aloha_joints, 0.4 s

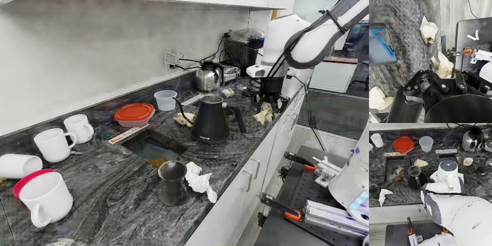R joints 21 -26 -45 -164 -31 141 -81, 320 -110 55, -3 -2 -100, -100 9 3, 56. Camera 143 576 401, 58 -65 -50, -76 -65 -4
[0.373, -0.446, -0.793, -2.865, -0.549, 2.457, -1.419, 0.63]

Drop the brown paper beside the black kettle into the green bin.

[0.400, -0.580, -0.634, -2.769, -0.405, 2.274, -1.196, 0.18]
